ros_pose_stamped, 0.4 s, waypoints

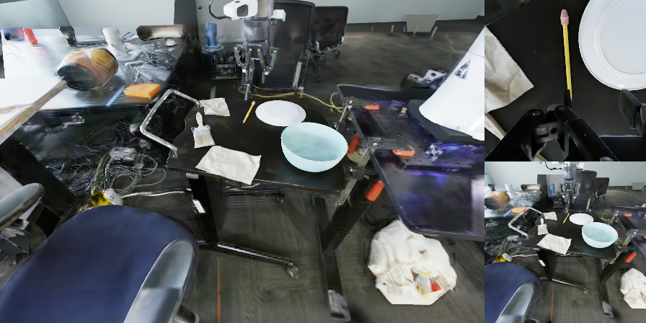R 503 -173 138, 0 -1 -100, -97 24 0, 53. Camera 461 485 386, 10 -72 -69, -99 -12 -1
pose: {position: {x: 0.5030, y: -0.1731, z: 0.1377}, orientation: {x: 0.616, y: -0.788, z: 0.002, w: 0.004}}
gripper: {position: 0.0527}

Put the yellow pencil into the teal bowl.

pose: {position: {x: 0.5212, y: -0.1756, z: 0.1193}, orientation: {x: 0.648, y: -0.762, z: -0.001, w: 0.001}}
gripper: {position: 0.0488}
